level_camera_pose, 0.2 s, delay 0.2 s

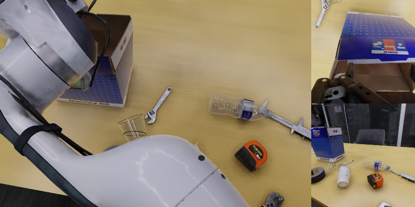R -198 624 343, 0 97 25, -100 -1 4, 88. Camera 989, 0 94 34, 100 0 0
R451656336500597525400499504088

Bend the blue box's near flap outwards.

R447655339502597525400500505088
